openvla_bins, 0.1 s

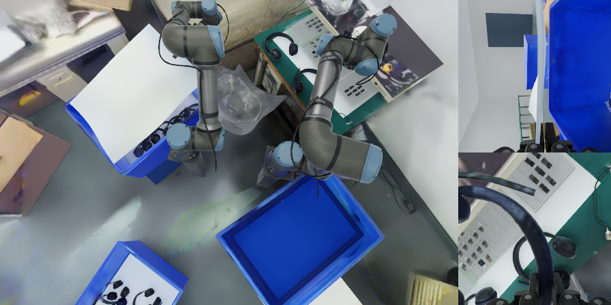R 525 -405 1198, 3 9 100, -22 97 -8, 15. L -280 -501 1396, -70 71 -2, 11 13 99, 5. Camera 1375, 0 -24 -97

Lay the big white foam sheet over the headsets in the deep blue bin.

128 128 128 128 128 128 0 127 128 128 128 128 128 0
